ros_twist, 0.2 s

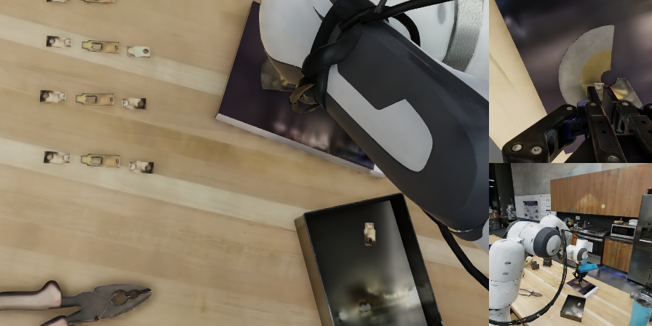R 609 -61 35, 1 2 -100, -78 63 0, 11. Camera 297 206 695, 27 -27 -92, -7 -96 26

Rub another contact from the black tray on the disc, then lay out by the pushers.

twist: {linear: {x: -0.001, y: 0.017, z: 0.003}, angular: {x: 0.00, y: 0.01, z: 1.47}}
gripper: {position: 0.000}
